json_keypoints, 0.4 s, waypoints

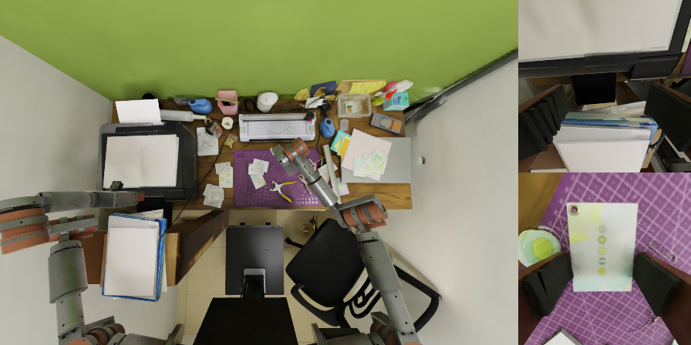R 603 -177 18, 12 -19 -97, -83 -56 0, 59. L 433 430 272, 0 -1 -100, -3 -100 1, 72. Camera 462 -37 897, 9 0 -100, 0 -100 0
{"right": {"points": [588.4, -154.6, 134.8, 636.1, -154.7, 17.8, 570.6, -199.0, 17.9]}, "left": {"points": [433.0, 431.6, 392.2, 431.9, 384.0, 272.8, 434.8, 475.9, 271.6]}}

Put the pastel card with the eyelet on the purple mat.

{"right": {"points": [597.6, -169.0, 137.3, 635.5, -158.1, 17.9, 572.9, -200.0, 17.9]}, "left": {"points": [433.3, 431.7, 392.2, 432.3, 384.1, 272.8, 435.1, 476.1, 271.5]}}
